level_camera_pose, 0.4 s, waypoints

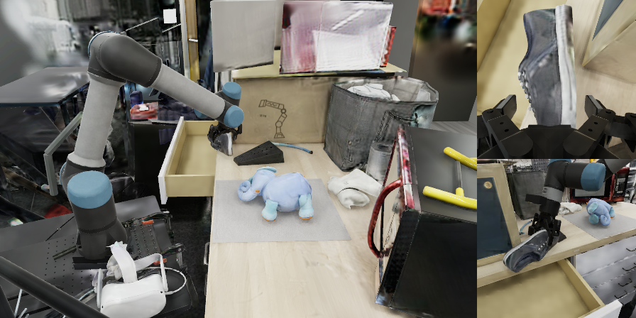R -65 598 1373, -14 91 40, 94 0 33, 85. Camera 657, 0 45 89, 100 0 0
R484650593486591540594500533085

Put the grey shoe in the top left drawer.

R483651594485591539594501533085
